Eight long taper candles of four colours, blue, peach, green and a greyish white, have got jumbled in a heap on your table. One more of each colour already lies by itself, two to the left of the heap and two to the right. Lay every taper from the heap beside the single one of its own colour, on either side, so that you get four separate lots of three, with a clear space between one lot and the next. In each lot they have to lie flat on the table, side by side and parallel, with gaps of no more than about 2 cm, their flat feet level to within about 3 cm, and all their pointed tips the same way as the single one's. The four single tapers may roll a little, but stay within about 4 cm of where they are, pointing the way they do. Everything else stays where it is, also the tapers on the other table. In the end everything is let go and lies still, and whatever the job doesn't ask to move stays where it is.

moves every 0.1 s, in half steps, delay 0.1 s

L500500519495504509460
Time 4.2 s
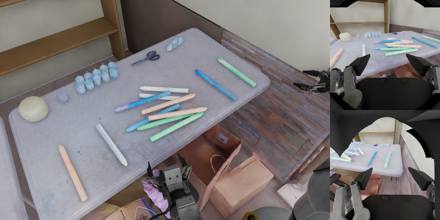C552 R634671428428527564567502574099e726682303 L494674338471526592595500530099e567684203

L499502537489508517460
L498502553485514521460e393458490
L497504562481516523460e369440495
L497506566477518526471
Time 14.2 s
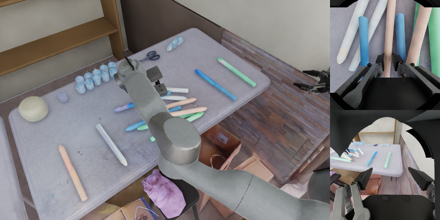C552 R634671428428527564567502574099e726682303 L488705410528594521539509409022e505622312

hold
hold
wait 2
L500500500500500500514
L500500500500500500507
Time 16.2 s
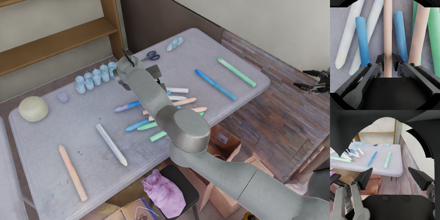C552 R634671428428527564567502574099e726682303 L488706411529594515532506405022e511624321

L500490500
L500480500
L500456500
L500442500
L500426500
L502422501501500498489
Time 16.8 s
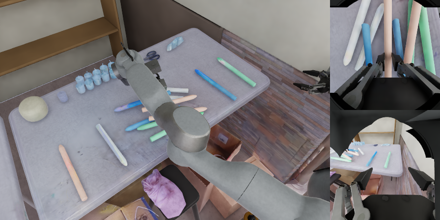C552 R634671428428527564567502574099e726682303 L488699410529594515532505405021e510621320

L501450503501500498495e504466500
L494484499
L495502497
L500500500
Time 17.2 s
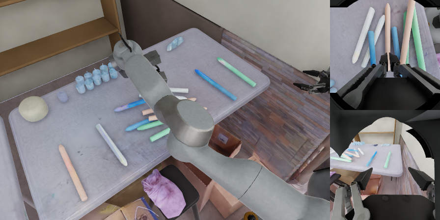C552 R634671428428527564567502574099e726682303 L489690411530594516532505405008e511615320

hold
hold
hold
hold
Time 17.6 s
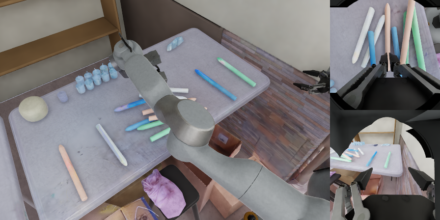C552 R634671428428527564567502574099e726682303 L489690411530594515532505405008e511615320

L518498504503500495520
L532498508505500491520
L534498507504502493515
L531496507503502495500
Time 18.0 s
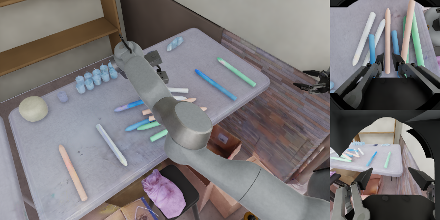C552 R634671428428527564567502574099e726682303 L491689411533593518533506406024e509614318

L526496507505502496500
L522498506505502496500
L521498504503500495500
L520498505e499484497
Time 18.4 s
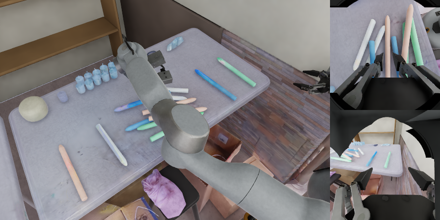C552 R634671428428527564567502574099e726682303 L496689413536591520532508406028e507613315

L517498503502502497500e501482498
L513500501501502498500
L513500501
L507500500
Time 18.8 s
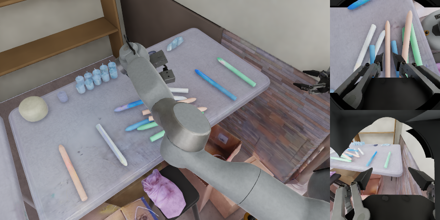C552 R634671428428527564567502574099e726682303 L499688414538590521532509406028e507611315

hold
hold
hold
L501526503
L500552504
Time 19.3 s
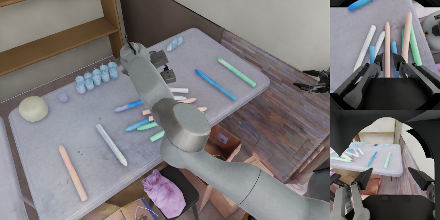C552 R634671428428527564567502574099e726682303 L500689414538590522532509406028e507612315

L499564502
L496554502
L495536504
L498530503
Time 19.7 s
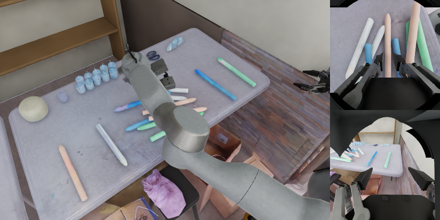C552 R634671428428527564567502574099e726682303 L500699415538590521532509406028e508617317

L498526503
L497524501
L498520499
L497518501
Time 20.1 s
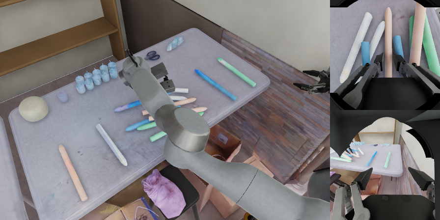C552 R634671428428527564567502574099e726682303 L500703415538590521532509406028e509619318

L500512500
L500510500
L499508497e503492502
L499508497500502500472e503492502
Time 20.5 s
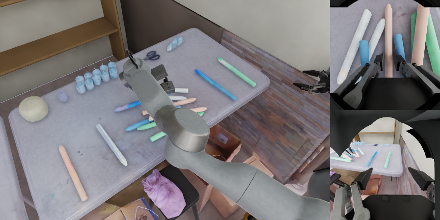C552 R634671428428527564567502574099e726682303 L500705415538590522532509406028e509620318

L499502497499502502472
L502498501500500500479
L500498500500500500479
L500500500500500500479
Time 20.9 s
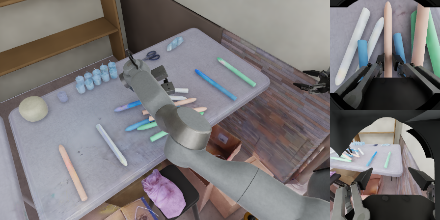C552 R634671428428527564567502574099e726682303 L500706415538590521532509406021e509619319

L500494500
L500488500
L500490500
hold
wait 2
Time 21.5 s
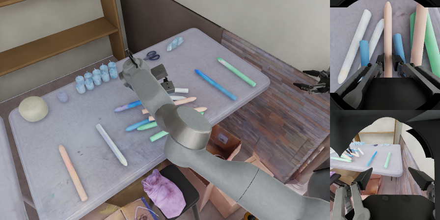C552 R634671428428527564567502574099e726682303 L499705415538590521532509406021e509618318

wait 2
L500490500
L501480498
L500460500
L501448498
L502436501
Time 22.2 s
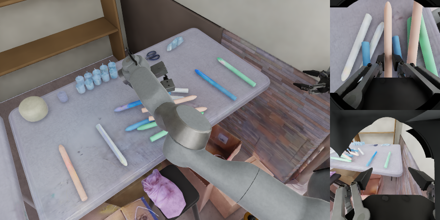C552 R634671428428527564567502574099e726682303 L499700414538590521532508406021e509616317

L503432499
L502456501
L502484501
hold
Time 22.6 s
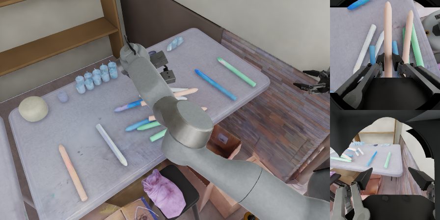C552 R634671428428527564567502574099e726682303 L500689414538590521532509406021e508610316

hold
hold
hold
L494500501503498499490e498498496
L480496502503490499490e495492490
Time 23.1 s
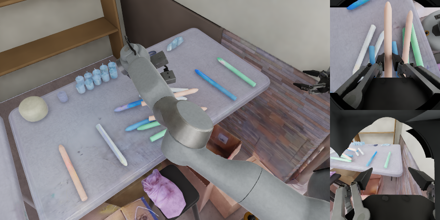C552 R634671428428527564567502574099e726682303 L500690414538590522532509406021e508610315

L461488499504478498490e490484482
L440482498505466496490e486476473
L413480489505456496490e483470463
L390480479505446496490e481464455
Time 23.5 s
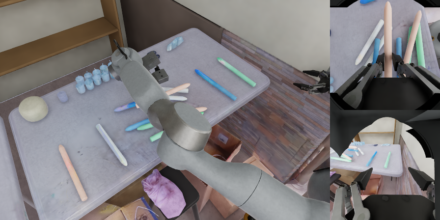C552 R634671428428527564567502574099e726682303 L491687415536588532550511414021e506607311

L367480465505438496490e480460448
L347486443502432497490e481460444
L331490419500426496490e482462437
L324496394500422496490e483462433
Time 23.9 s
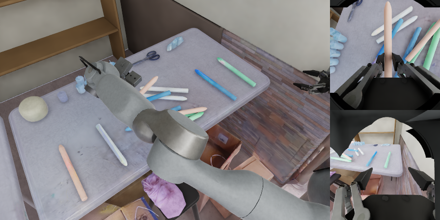C552 R634671428428527564567502574099e726682303 L462683407520585549584510447021e502599301

L320502365498420496490e485464429
L330512341494420494490e488468432
L348518324493424493490e491474435
L369524313491428492490e493478439
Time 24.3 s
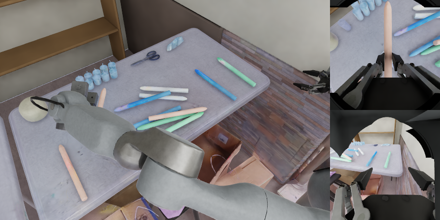C552 R634671428428527564567502574099e726682303 L430683383497585553600507495021e499593288

L395526316491434492490e495482443
L422526330491444492490e497484451
L448524355494454491490e498490461
L467520393494466494490e499494471
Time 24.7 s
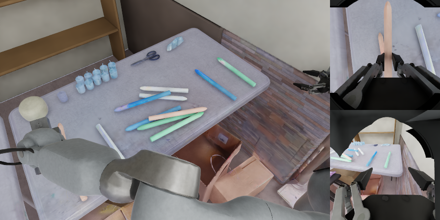C552 R634671428428527564567502574099e726682303 L407689346479589541591502542021e498590277

L483512436496482495490e499496483
L496502479499494497490e500498496
L497496498
L497496501
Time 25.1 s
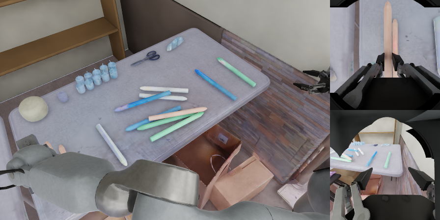C552 R634671428428527564567502574099e726682303 L403692331476590535583500556021e497589273

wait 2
L499516502
L499534502
L503552499
L501556498
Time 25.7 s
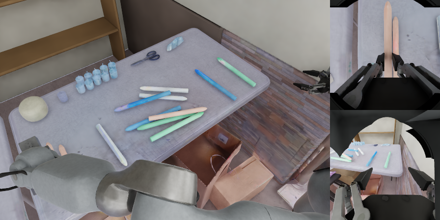C552 R634671428428527564567502574099e726682303 L402696331476590535583500556021e497591273

L501548498e489530491
L500536500e490524489
L497520501
L498514503
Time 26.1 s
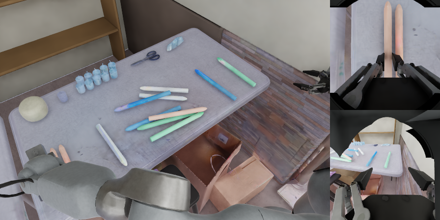C552 R634671428428527564567502574099e726682303 L403705331476590535583500556021e495596273

L497506501499500502514
L497502501499500502506
L501498503500500500505
hold
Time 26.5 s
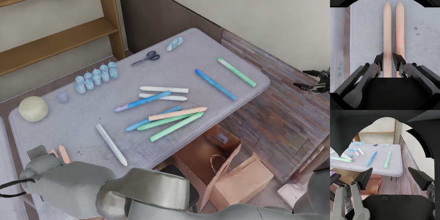C552 R634671428428527564567502574099e726682303 L402706331475590535583501556028e495597273

hold
hold
L499484502
L499468502
L498450499
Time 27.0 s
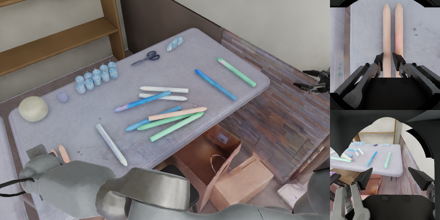C552 R634671428428527564567502574099e726682303 L403704331476590535583500556028e495596273

L501444498
L500446500500500500508
L500450500500500500508
L499472497500500500506
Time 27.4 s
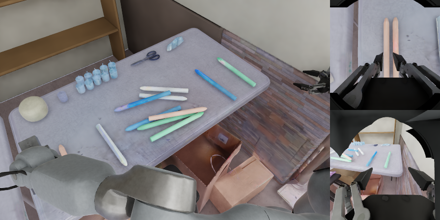C552 R634671428428527564567502574099e726682303 L402693332476590535583500556031e497591271

L501492498
L500504496
L500504496
L500502496
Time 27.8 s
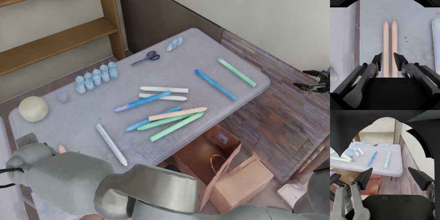C552 R634671428428527564567502574099e726682303 L403691332476590536583500556035e497589271

L499502494
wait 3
L501498510498504503500e501498506
L504488540498516508500e503496518
L516474585496532514500e507492537
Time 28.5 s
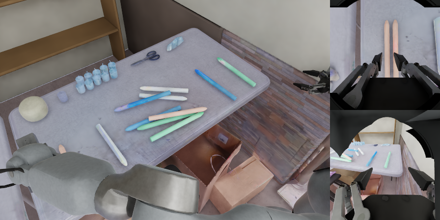C552 R634671428428527564567502574099e726682303 L402691331475590535583501556035e497589271

L529462628495548520500e513488555
L549458660493560524500e518488570
L574462677489570526500e522490582
L599470686484578526500e530492589
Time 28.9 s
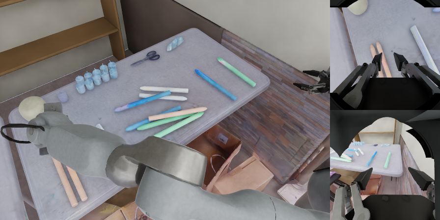C552 R634671428428527564567502574099e726682303 L410684358475589539596518520035e500587283

L625482685481584523500e536498595
L645494676480586521500e540502595
L656506655478586520500e543506590
L657516630475582518500e546508585
